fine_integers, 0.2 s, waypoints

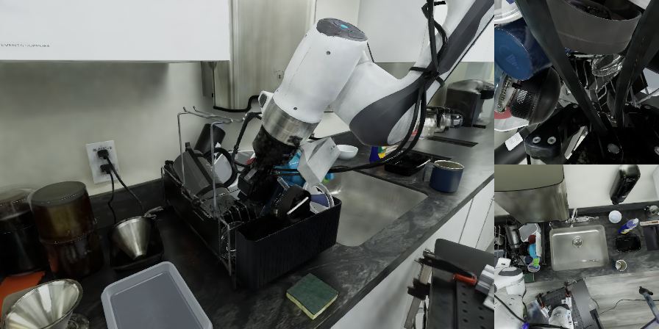R 545 148 194, 49 -4 -87, -8 99 -9, 21. Camera 246 554 446, 55 -76 -35, -81 -59 -1
54533,14767,19421,-1383,26227,-886,2054

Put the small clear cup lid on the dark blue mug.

55630,14828,16215,-309,26769,-1421,2075
